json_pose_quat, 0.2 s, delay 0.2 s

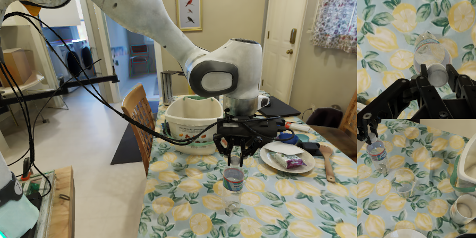R 627 -119 204, 0 1 -100, -84 55 0, 28. Camera 286 -528 600, 34 84 -43, 91 -40 -6
{"arm": {"position": [0.627, -0.119, 0.204], "rotation": [0.002, -0.476, 0.879, 0.003], "gripper": 0.028}}

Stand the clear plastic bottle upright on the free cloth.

{"arm": {"position": [0.634, -0.121, 0.195], "rotation": [0.001, -0.467, 0.884, -0.001], "gripper": 0.000}}
